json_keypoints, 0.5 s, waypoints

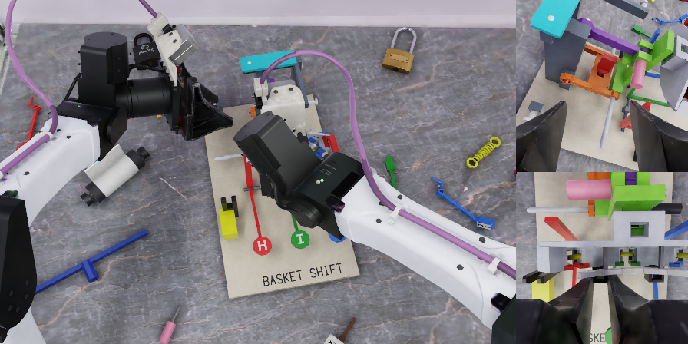R 349 -16 148, 69 13 -71, 19 -98 0, 13. L 447 78 170, 33 -89 -30, -86 -42 30, 59. Camera 5 6 868, 42 1 -91, 0 -100 -1
{"right": {"points": [266.4, -31.9, 232.8, 346.2, 0.4, 147.6, 352.4, -31.9, 147.5]}, "left": {"points": [407.4, 185.8, 205.7, 412.9, 61.8, 181.6, 481.2, 95.0, 157.8]}}

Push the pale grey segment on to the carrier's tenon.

{"right": {"points": [272.8, -30.7, 232.7, 354.0, -4.3, 147.8, 357.7, -23.9, 147.7]}, "left": {"points": [407.8, 186.1, 204.0, 412.1, 61.8, 180.7, 481.3, 94.7, 156.6]}}
